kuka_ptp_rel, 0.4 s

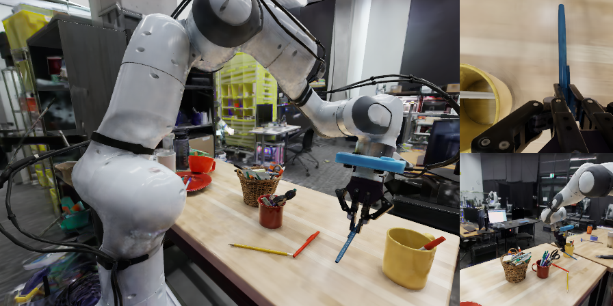R joints 10 22 -33 -108 1 105 -28, 469 -223 87, -41 -5 -91, -7 100 -2, 8. Camera -101 -386 409, 65 72 -24, 75 -67 0

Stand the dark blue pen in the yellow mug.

PTP_REL {A1 -1.61, A2 -7.67, A3 -3.76, A4 -1.17, A5 4.75, A6 2.78, A7 17.65}
GRIP(0.0)
